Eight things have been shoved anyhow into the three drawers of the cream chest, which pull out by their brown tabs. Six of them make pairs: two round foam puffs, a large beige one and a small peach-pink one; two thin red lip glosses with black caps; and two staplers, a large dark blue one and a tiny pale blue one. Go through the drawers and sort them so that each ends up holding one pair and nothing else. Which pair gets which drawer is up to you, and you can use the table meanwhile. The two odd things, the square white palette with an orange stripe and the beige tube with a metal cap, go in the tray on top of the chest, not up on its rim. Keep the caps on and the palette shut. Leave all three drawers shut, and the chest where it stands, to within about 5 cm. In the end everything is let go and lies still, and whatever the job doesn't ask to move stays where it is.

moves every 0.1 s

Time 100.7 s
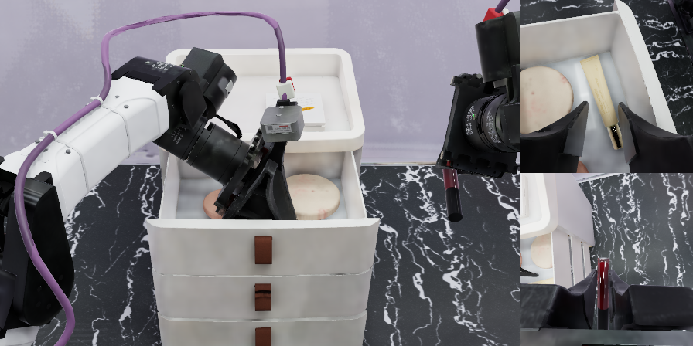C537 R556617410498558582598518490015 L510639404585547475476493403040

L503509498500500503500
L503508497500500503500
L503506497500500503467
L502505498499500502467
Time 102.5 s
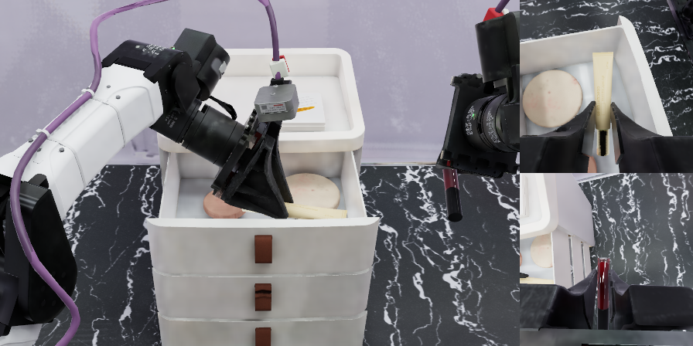C537 R556617410498558582598518490015 L509633407587545478477496403020

L483443503515502483490
L481432501518501482490
L488438498517502485490
L495454495512503488490
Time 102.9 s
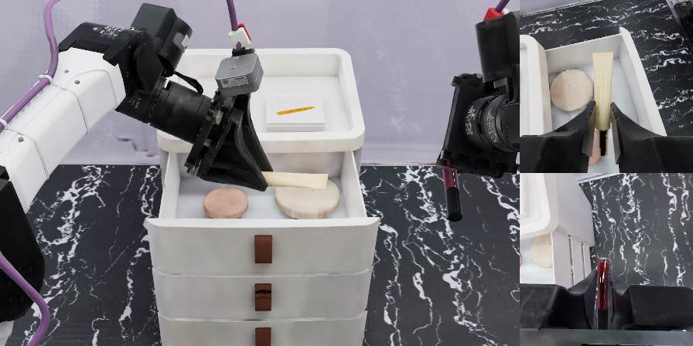C537 R556617410498558582598518490015 L503621409591538485480509402020

L501471495508504492490
L503484497504504494490
L502486497503503495490
L502486497503503495490
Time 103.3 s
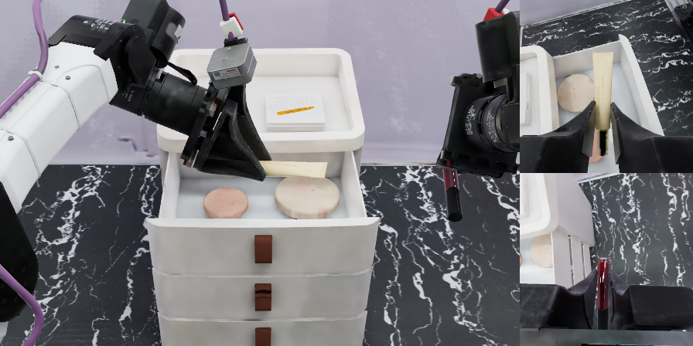C537 R556617410498558582598518490015 L503618409592536485479513403020

L502487497502502495490
L501489498502502496490
L500491499502501498490
L500492500
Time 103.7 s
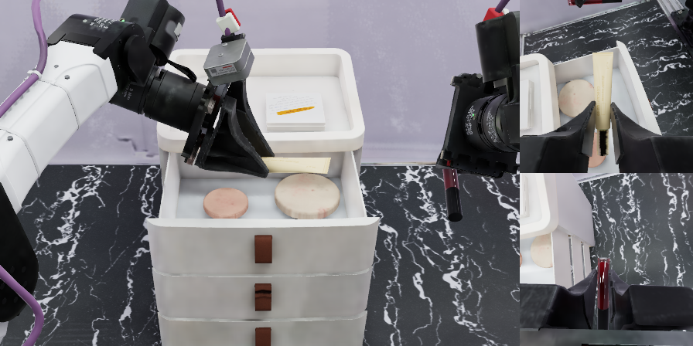C537 R556617410498558582598518490015 L504616408593533483477515404020

L500495500
hold
L499506499
L499506499
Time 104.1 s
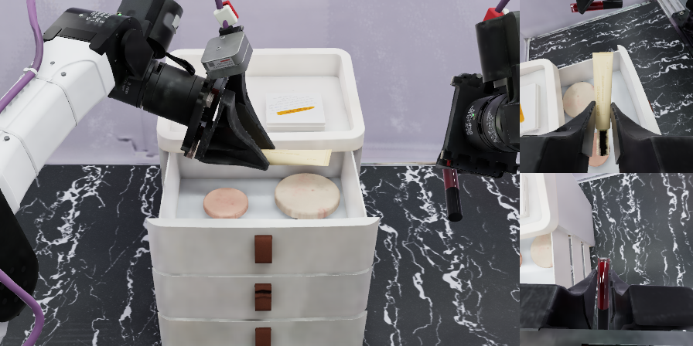C537 R556617410498558582598518490015 L504614408593532484477517404020

L499506500
L499505500
L499505501
L500505501
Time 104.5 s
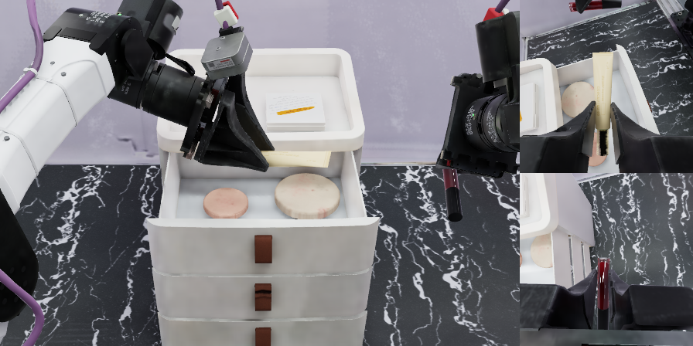C537 R556617410498558582598518490015 L504614408593532483477516404020

L500504501
L500504501
L499493518501490498490
L497482535502480496490
L490465545502468494490
L483438551506460491490
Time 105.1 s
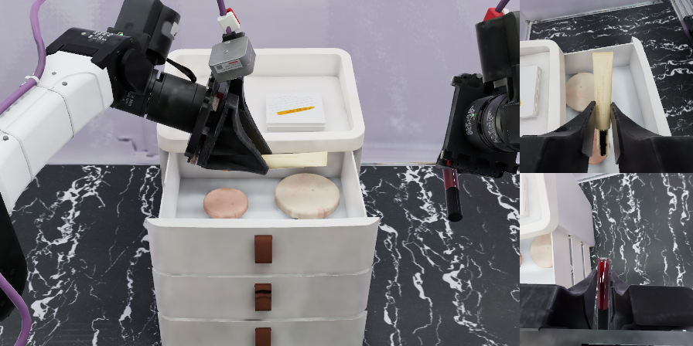C537 R556617410498558582598518490015 L502618414594533496492509401020

L477423549507456490490
L475420548507454489490
L476428547505454490490
L476439548502454490490
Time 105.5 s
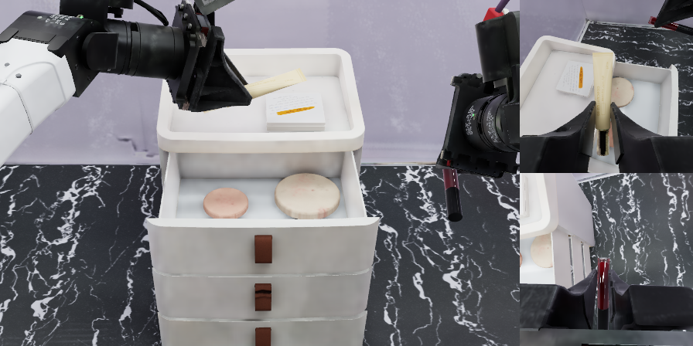C537 R556617410498558582598518490015 L496600425590528533531513406020

L475453547500454491490
L473456545502454491490
L475478542497457496490
L478497538491460499490
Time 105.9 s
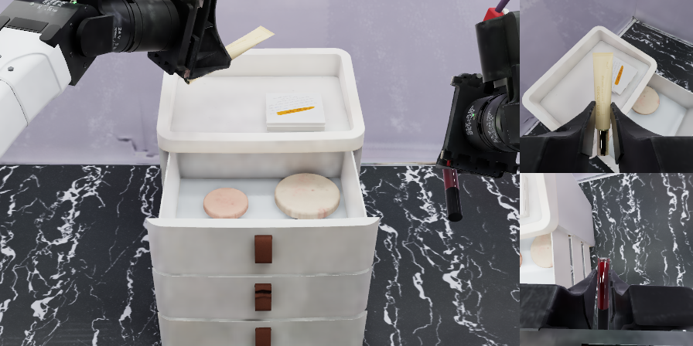C537 R556617410498558582598518490015 L488594436572528564565508424020

L482518536488464502490
L484544534483467503490
L490559528482474505490
L496556524484481505490
